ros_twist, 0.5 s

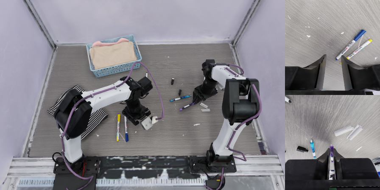R 311 -273 35, -3 2 -100, -90 -44 2, 9. L 215 45 67, -25 -16 -95, -65 76 5, 40. Camera -159 -9 949, 49 1 -87, 0 -100 -2

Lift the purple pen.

right_twist: {linear: {x: 0.003, y: 0.056, z: 0.040}, angular: {x: -0.03, y: -0.18, z: 0.13}}
right_gripper: {position: 0.000}
left_twist: {linear: {x: 0.023, y: -0.036, z: 0.024}, angular: {x: 0.00, y: 0.38, z: 0.58}}
left_gripper: {position: 0.040}
